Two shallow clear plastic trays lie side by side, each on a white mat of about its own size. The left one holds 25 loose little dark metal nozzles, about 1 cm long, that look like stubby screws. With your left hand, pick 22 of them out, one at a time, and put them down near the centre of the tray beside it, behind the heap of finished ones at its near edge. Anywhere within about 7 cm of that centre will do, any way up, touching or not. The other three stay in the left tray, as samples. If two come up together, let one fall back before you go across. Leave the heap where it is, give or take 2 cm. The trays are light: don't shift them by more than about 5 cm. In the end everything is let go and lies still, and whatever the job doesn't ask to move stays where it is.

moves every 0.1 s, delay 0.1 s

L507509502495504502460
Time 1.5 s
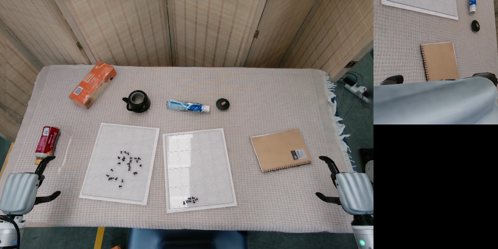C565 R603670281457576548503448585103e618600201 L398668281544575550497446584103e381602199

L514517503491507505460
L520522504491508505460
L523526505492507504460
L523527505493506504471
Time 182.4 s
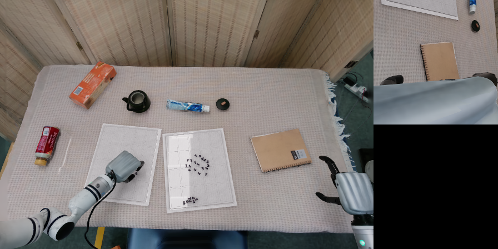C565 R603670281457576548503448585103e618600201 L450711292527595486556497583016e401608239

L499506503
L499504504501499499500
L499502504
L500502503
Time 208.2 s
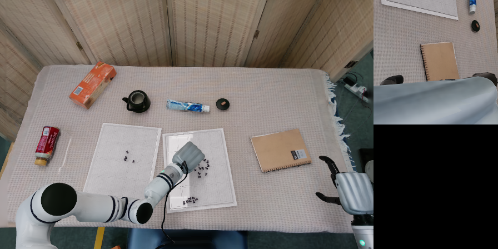C565 R603670281457576548503448585103e618600201 L502702299518598488565497576016e434607256

L446467509499497499500
L452480508499497499500
L457494508
L461500504499498499500
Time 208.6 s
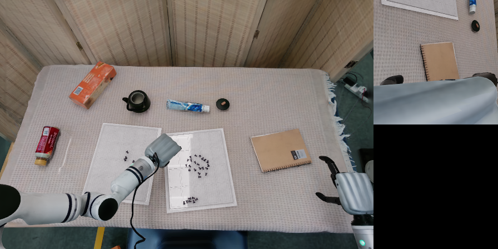C565 R603670281457576548503448585103e618600201 L483693302521597487562497578017e418597252

L475499505
L474503506
L470506504500499499500
L459509506500497500500
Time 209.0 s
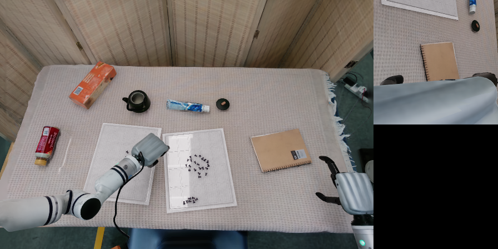C565 R603670281457576548503448585103e618600201 L472694302523596486561497579017e409597248

L474504505
L476507505500498500500
L472512505
L463518505499497500500
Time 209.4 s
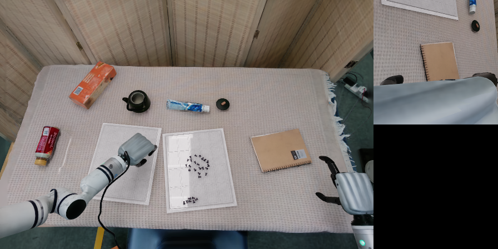C565 R603670281457576548503448585103e618600201 L461697304524596486559496580017e403600242

L478511502
L482515503
L482521502499499499500
L477523501
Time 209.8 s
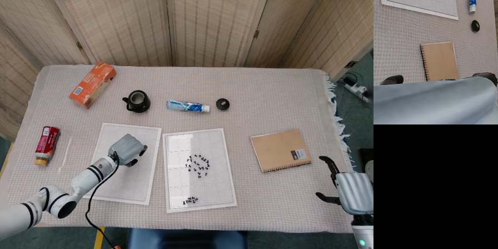C565 R603670281457576548503448585103e618600201 L452703305526595485557497582017e400605239

L482518502
L491509502
L495509501500498500500
L497511501
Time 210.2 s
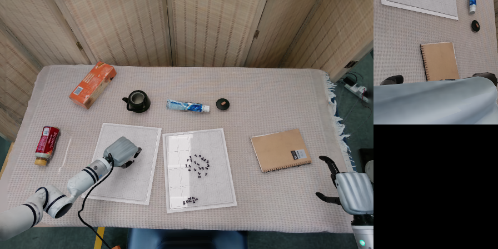C565 R603670281457576548503448585103e618600201 L446709305526596485557498582017e401609239

L496512500
L497509500499499499500
L497508500
L498505500
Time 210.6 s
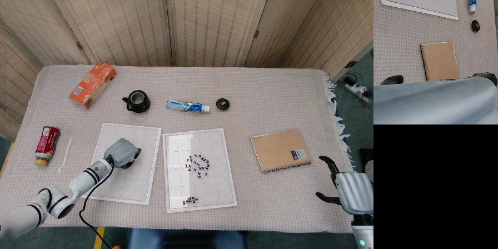C565 R603670281457576548503448585103e618600201 L445713306527595485555498584017e402613239

L499505500
L499507500
L499508500
L499505499
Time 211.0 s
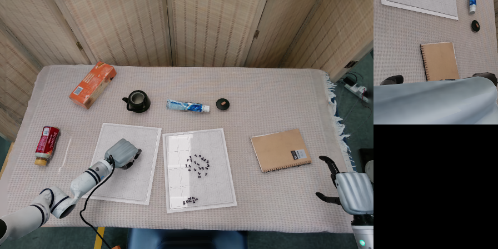C565 R603670281457576548503448585103e618600201 L445716306527595485555498583017e403615239

L498502500
hold
hold
hold
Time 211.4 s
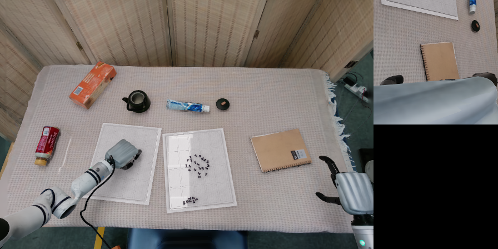C565 R603670281457576548503448585103e618600201 L445717306527595485555498583017e404616239

hold
L499501500500499500495
L500502500500500500495
L501502500500500500495
L500502500500500501495
L500501500500500500495
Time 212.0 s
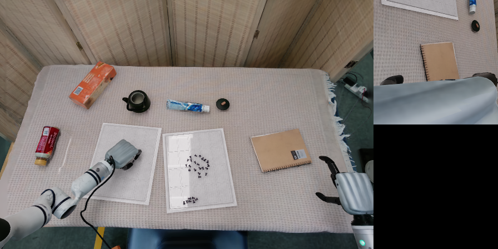C565 R603670281457576548503448585103e618600201 L445717306527595485555498584015e404616239

L500501500500500500495
L500493500501508500495
L500486500501516499495
L505471503504520501495
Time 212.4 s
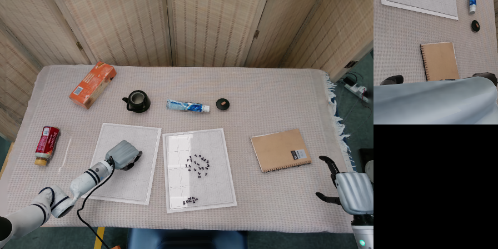C565 R603670281457576548503448585103e618600201 L446716304528594482560497580009e405615240

L513460503504520501495
L511472503502511500509
L501491503502503501500
hold
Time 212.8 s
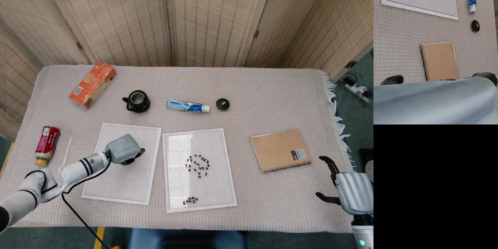C565 R603670281457576548503448585103e618600201 L450705305524595480575495566009e407608244

hold
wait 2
L520487495501499501500
L540474490501498502500
L553464487500498500500
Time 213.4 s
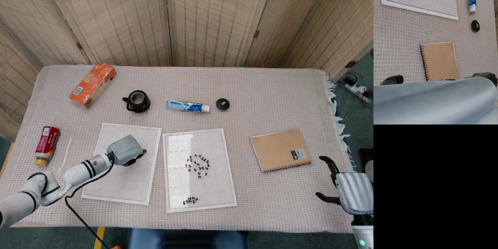C565 R603670281457576548503448585103e618600201 L454703304522596482575496566009e405604244

L550465487500498501500
L545481486499498500500
L541495487499498499500
L533502488
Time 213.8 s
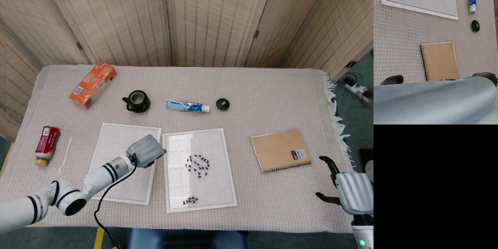C565 R603670281457576548503448585103e618600201 L473692300519597485573496568009e405597244

L535505489499498499500
L534511491
L533511489500499500500
L529515491
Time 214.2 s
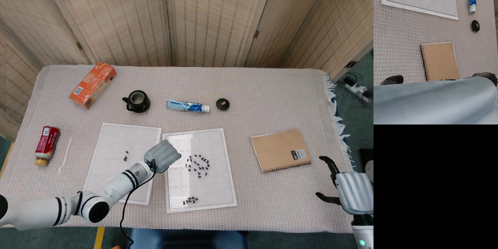C565 R603670281457576548503448585103e618600201 L485695297518597486572497570009e414601250

L530520491501499501500
L527520492
L522521493500499500500
L515522496501498501500
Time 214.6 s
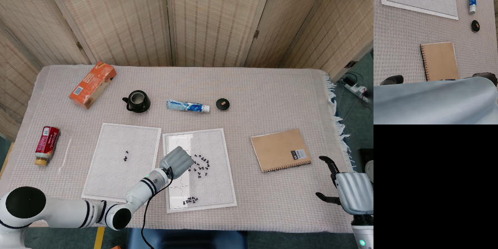C565 R603670281457576548503448585103e618600201 L496703294517598487571497571009e424608253

L513521495
L512516496
L508511498501500501500
L505509499
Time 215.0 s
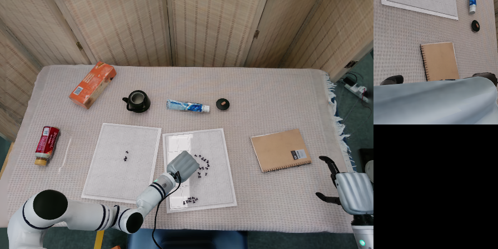C565 R603670281457576548503448585103e618600201 L500710293516598488570497572009e430616253

L504509499501499500500
L502509500
L502508499
L501508500500499501500
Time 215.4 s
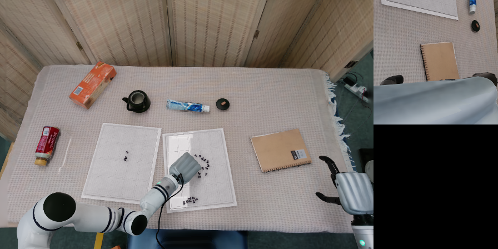C565 R603670281457576548503448585103e618600201 L501713293516598490569496572009e432619252

L502508499
L502506499
L501503499
L501502499
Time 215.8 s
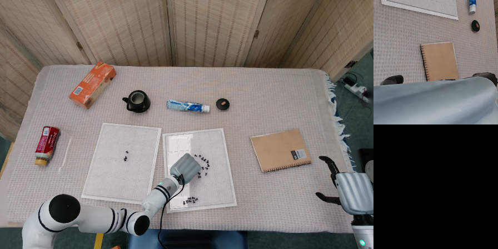C565 R603670281457576548503448585103e618600201 L502716293515598490568497573009e434621252

hold
hold
hold
L501493500500500500524
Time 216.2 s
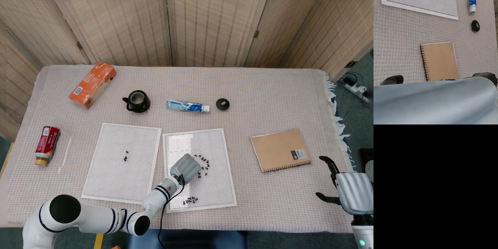C565 R603670281457576548503448585103e618600201 L502716292515598490568497573009e433621252

L500486500500500499524
L496475503500500499511
L491470505
L475466509500500499500
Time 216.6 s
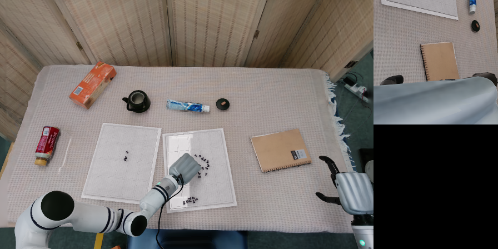C565 R603670281457576548503448585103e618600201 L501710292515598488569498573021e430615253

L460465511
L449467515500499499500
L450468513
L449468513
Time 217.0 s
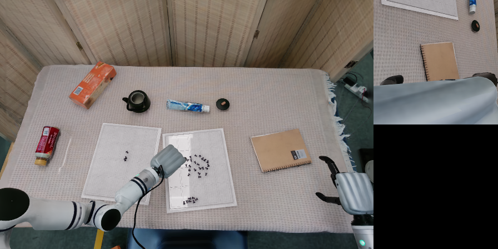C565 R603670281457576548503448585103e618600201 L486697295518597487569497573021e416602251

L451467512501500500500
L450467512500499500500
L449468513500499500500
L449468513
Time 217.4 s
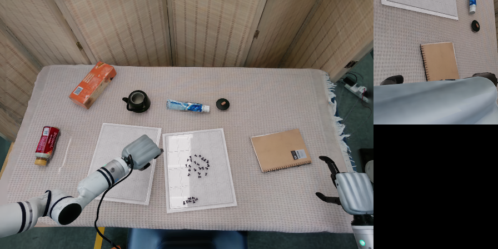C565 R603670281457576548503448585103e618600201 L467684298521597485568496573021e402589241

L446469514502500502500
L466481510502501502500
L486493507503501503500
hold
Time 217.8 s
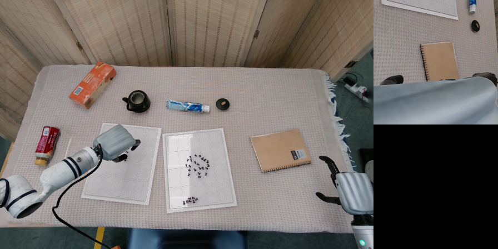C565 R603670281457576548503448585103e618600201 L452675302521597486568496573021e395581233

hold
hold
hold
hold
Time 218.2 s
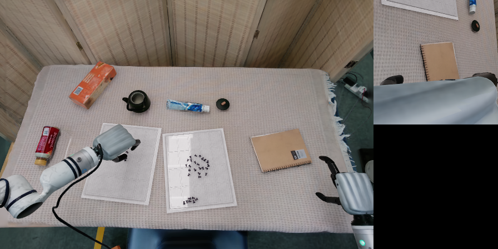C565 R603670281457576548503448585103e618600201 L452674302521597486568496573021e395581233

hold
hold
hold
hold
